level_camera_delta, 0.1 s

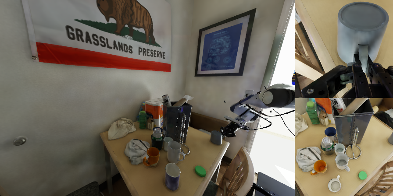R 694 515 763, -75 65 -13, -17 -1 98, 13. Camera 571, 0 21 98, 100 -2 0

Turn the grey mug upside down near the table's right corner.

R504510507498503507488
